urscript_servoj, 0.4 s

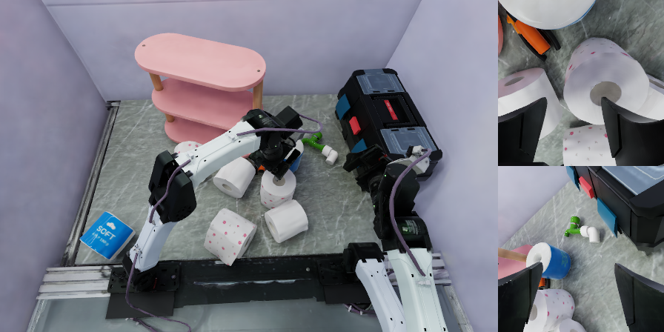R joints -1 25 34 -28 13 36, 239 -324 228, 92 -23 -30, -37 -78 -51, 87. L joints -54 126 122 -69 -4 -10, 287 -74 132, 25 -22 -94, -69 -73 -1, 67. Camera -155 12 860, 53 -3 -85, -4 -100 1
servoj([-0.0157, 0.4336, 0.5876, -0.4952, 0.2309, 0.6331]) # right
rq_move(0) # right
servoj([-0.9487, 2.2020, 2.1297, -1.2085, -0.0702, -0.1716]) # left
rq_move(57) # left

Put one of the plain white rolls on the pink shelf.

servoj([-0.9487, 2.1569, 1.9313, -1.0169, -0.0687, -0.1808]) # left
rq_move(59) # left
